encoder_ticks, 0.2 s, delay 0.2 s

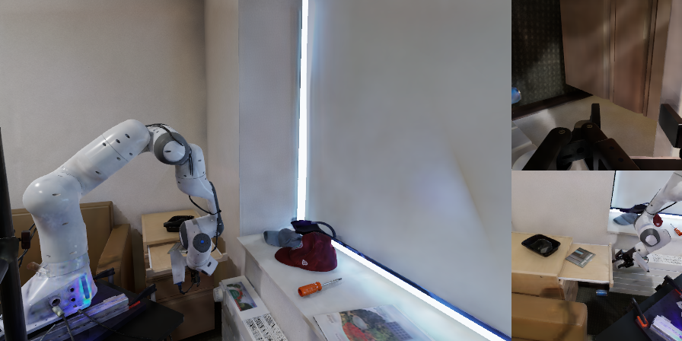R joints -38 52 17 -124 94 151 -84, 481 -55 -67, 42 54 -73, 46 57 68, 57. Camera -367 -834 579, 88 46 -13, 47 -88 1
1611,2636,2246,641,3120,3765,1087,57

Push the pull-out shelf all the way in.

1657,2686,2290,694,3187,3772,1056,56
